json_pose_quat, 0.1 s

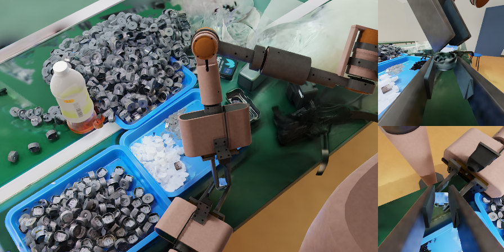R 338 38 131, -57 23 -79, 36 93 1, 19. L 339 39 93, 41 -91 0, -91 -41 0, 25. Camera 35 338 988, 45 -31 -84, -57 -82 0
{"right": {"position": [0.338, 0.038, 0.131], "rotation": [0.316, -0.170, -0.931, -0.063], "gripper": 0.019}, "left": {"position": [0.339, 0.039, 0.093], "rotation": [0.384, 0.594, -0.386, 0.592], "gripper": 0.025}}

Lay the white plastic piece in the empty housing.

{"right": {"position": [0.337, 0.037, 0.127], "rotation": [0.317, -0.169, -0.931, -0.066], "gripper": 0.000}, "left": {"gripper": 0.000}}
